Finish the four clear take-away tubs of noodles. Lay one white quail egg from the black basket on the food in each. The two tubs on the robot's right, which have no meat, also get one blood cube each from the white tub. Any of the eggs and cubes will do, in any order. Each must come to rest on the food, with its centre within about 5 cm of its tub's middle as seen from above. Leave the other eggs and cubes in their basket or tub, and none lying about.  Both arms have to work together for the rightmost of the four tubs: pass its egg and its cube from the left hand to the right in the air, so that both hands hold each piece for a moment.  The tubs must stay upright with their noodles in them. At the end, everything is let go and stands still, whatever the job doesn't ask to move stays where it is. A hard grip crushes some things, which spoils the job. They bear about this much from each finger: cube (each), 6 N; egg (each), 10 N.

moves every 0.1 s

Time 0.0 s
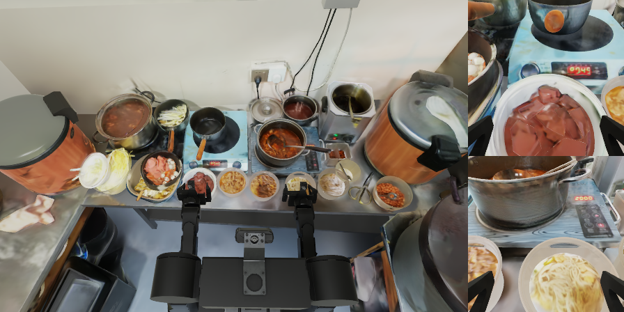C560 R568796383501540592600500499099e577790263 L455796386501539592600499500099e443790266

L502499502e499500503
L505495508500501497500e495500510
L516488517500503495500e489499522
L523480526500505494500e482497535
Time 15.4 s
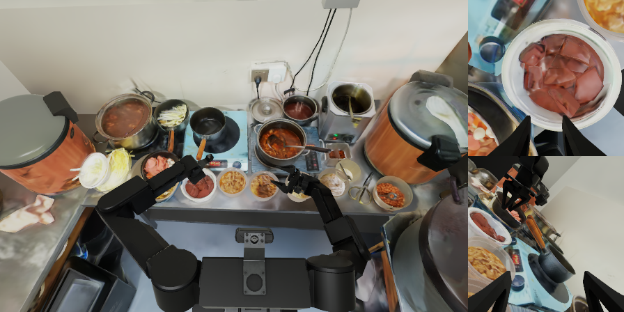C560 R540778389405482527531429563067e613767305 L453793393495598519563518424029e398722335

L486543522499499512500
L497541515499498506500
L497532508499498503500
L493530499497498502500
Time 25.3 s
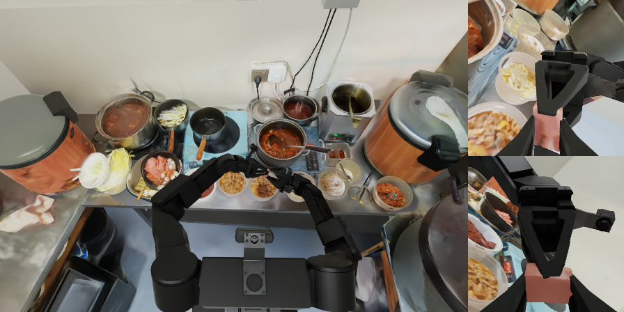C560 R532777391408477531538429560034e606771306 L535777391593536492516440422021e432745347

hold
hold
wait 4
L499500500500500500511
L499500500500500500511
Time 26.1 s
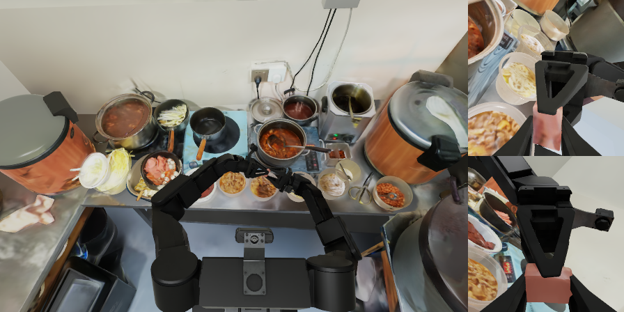C560 R532777391408476532539430560034e607771306 L534777391593536492516440422027e431745347

R511504496 L489497501500499501507
R521506492 L480492501500499502500
R540510492498501494500 L464492499498495510500
R558512495496501487500 L455494499497490518500
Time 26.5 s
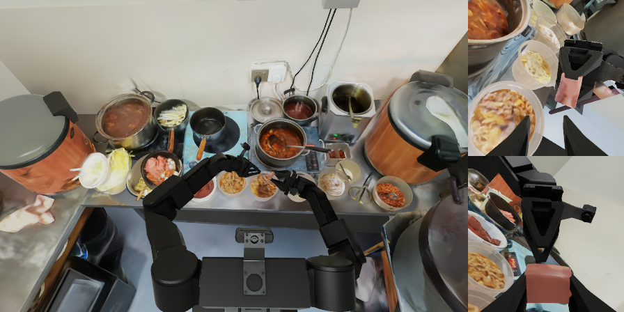C560 R540780388407480532536431562034e612769303 L522780394588547500532439427030e423743344

R572506501495501479500 L449494488498492519500
R574501506495501474500 L449499482498494519500
R568496509495500471500 L445509479497494521500
R561496509495499470500 L443514480496493522500
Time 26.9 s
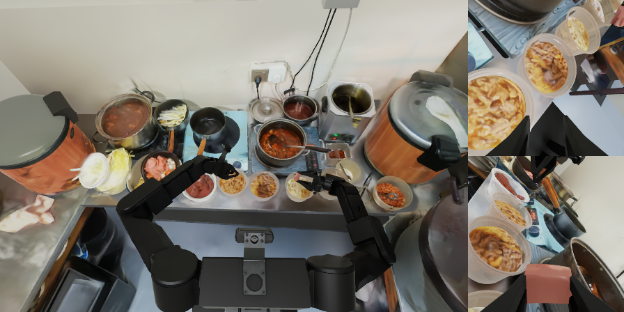C560 R569784389407517533513431571034e629753301 L497783391569572509560449439030e405734337

R550502506494499470500 L443511482496492522514
R545505505492499469500 L444511483496492523514
R540504504492499470500 L444512483496492524508
R539502506494499470500 L443513484495491524500
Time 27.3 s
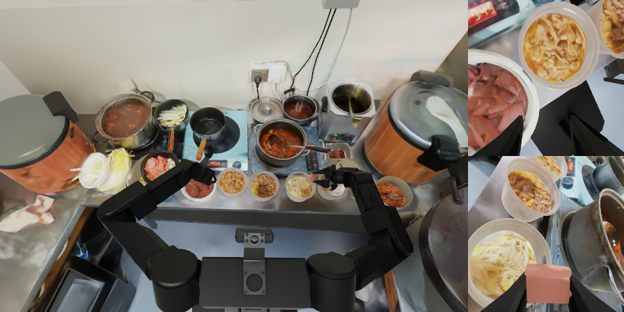C560 R586789390423558526485443581034e635739307 L470790386538592512584471455043e395726331

R537504504493498470500 L444513485495491523500
R535504504492499470500 L444514487495491523500
R535505505493499470500 L466519492496493518500
R535507505493499470500 L487524497497495514500
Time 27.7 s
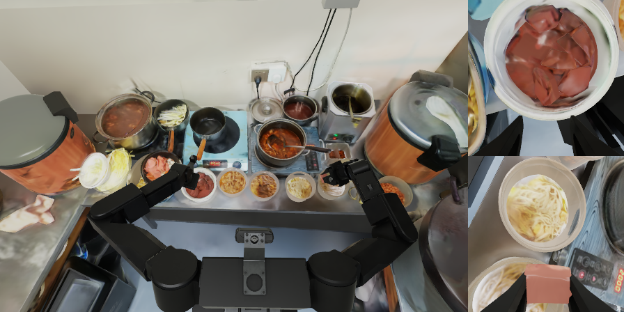C560 R601794390455588515463466587034e635730315 L448796383507599510595497470043e392723329

R531516504492500471500 L503524499498499507500
R527524505492500473500 L511522501498502501500
R512533504493499480500 L507520500
R506537503494499484500 L504522498
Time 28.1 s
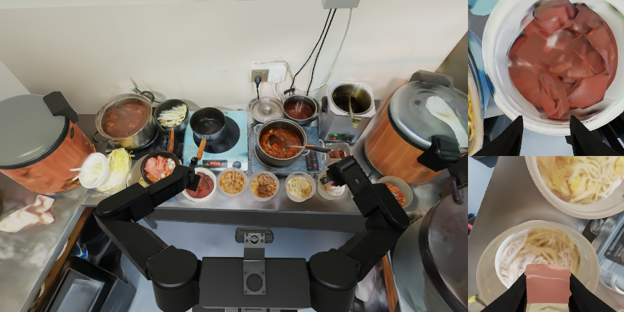C560 R609805391487599505456490589034e629729324 L448803384503600509596500471043e395725331

R505536501496500488500 L506516497
R504535500496501490500 L507509496
R505522498497501494500 L508504498
R504510496498500497500 L508504498
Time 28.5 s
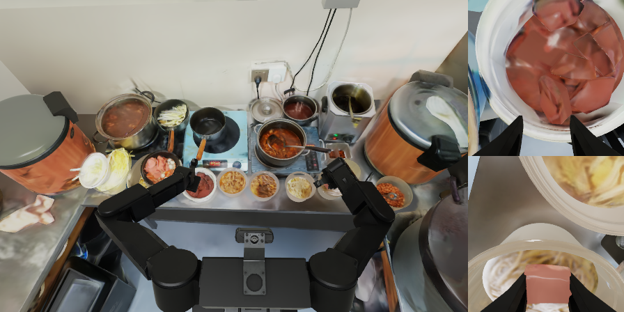C560 R609816391497600501456498590034e623734329 L448805384503600508596500472043e396726331

R505501498 L508504498
R505500499 L508504498
R504500499500500499511 L506503498
R505500498500500499511 L503502499
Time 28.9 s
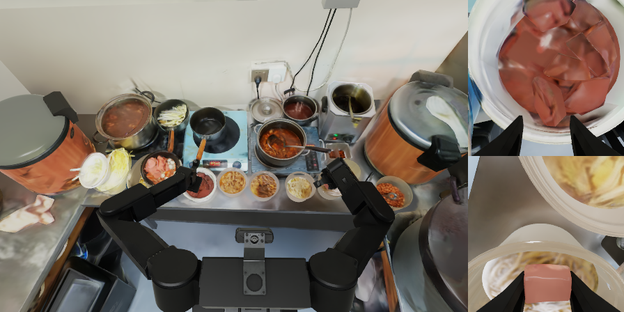C560 R609816391497600501456498590041e623734329 L450806384503600508595500470043e397727332

R503500499500499499507 L501501499
R504500499
R504500499
R503499500
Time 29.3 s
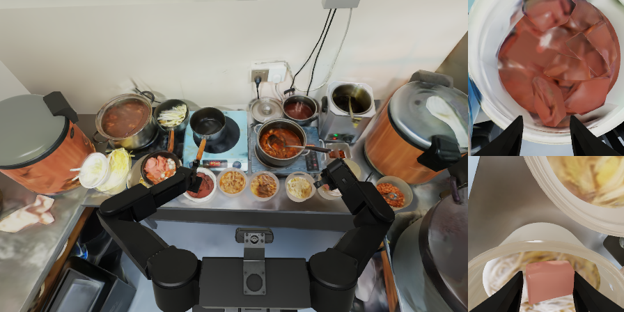C560 R610816391498600501455498589044e623734329 L450806384503600508595500470043e397727332

R503499500
hold
hold
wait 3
L500501500499496499500
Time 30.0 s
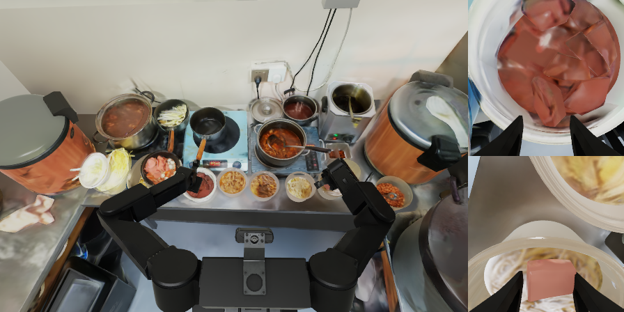C560 R610816391499600501455499589044e623734329 L450806383503600507596500470043e397727332

L498502499497492498500
L497502500495486496500
L495502502494481495500
L496500506494481495500
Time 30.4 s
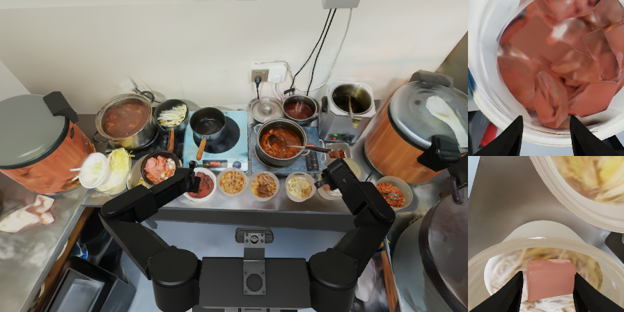C560 R610816391499600501455499589044e623734329 L449809382505600500599495489043e398729332

L497502506493482495500
L499503509494489497500
L500504512495496498500
L501504514496502498500
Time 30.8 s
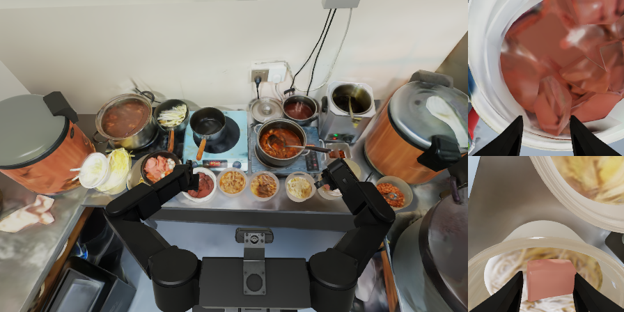C560 R610816391499600501455499589044e623734329 L449810383509599491600491500043e400732333

L503506515497505499500
L501504510
L497499506
L495494506
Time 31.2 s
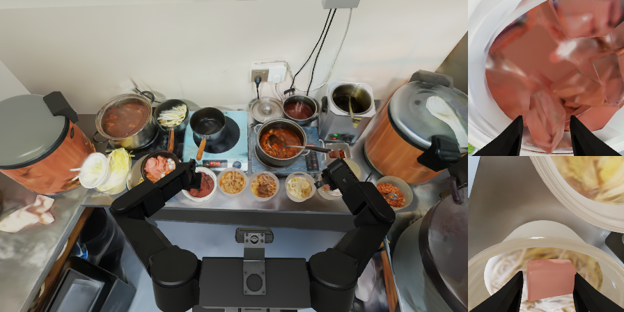C560 R610816391499600501455499589044e623734329 L451813385510599488599490496043e403733336

L496494506
L496494506
L496495505
L496496504
L497498502
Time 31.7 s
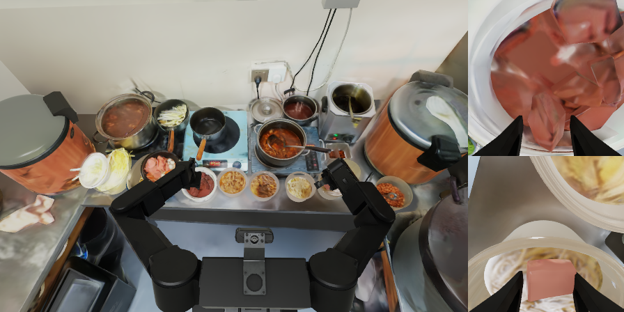C560 R610816391499600501455499589044e623734329 L450812386510599489599490497043e403732336

L498499501
hold
hold
R500491501 L499502500
R501483502 L500505500
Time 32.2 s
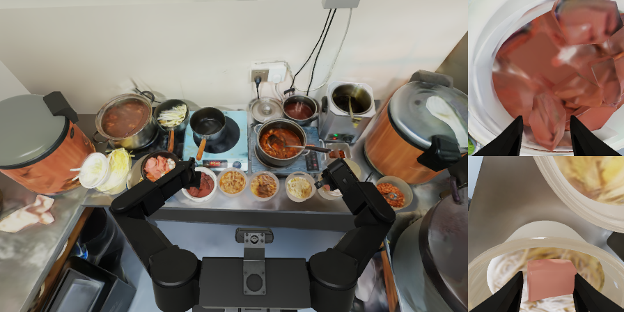C560 R611815390499600500456500590044e624733329 L450812387510599489599490497043e403732336

R501469505 L500508499
R498458507 L502510497
R495459505 L503511496
R493466502 L505513494
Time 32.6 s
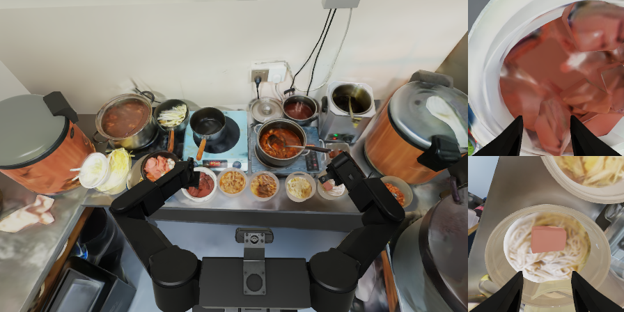C560 R613802391500600501456500590044e627726328 L449814387509599490600491498043e403732336

R492482500 L506514494
R493493501 L507515494
R494498501 L506512495
R495498501 L505508495
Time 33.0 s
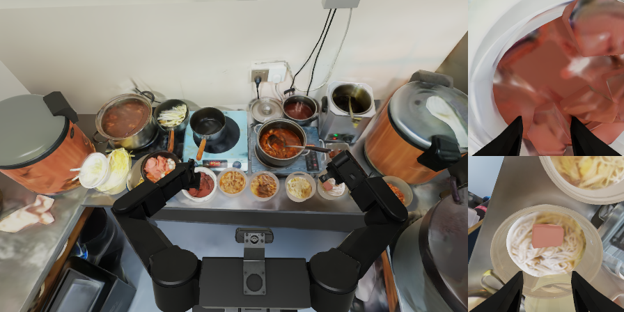C560 R612799391500600501455499589044e628724328 L449816387509599490600490498043e404734336

R495498501 L505506495499500500491
R495498501 L505506495499501500491
R496498501 L506506494499501499494
R497498502 L505506494
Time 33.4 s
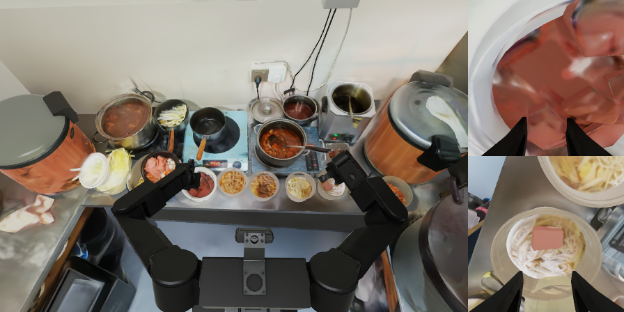C560 R611799390499600501455499589044e628724328 L449817387509599490600490498034e404734336

R498498502 L505504495
R499499502 L505502498
L503501499
hold
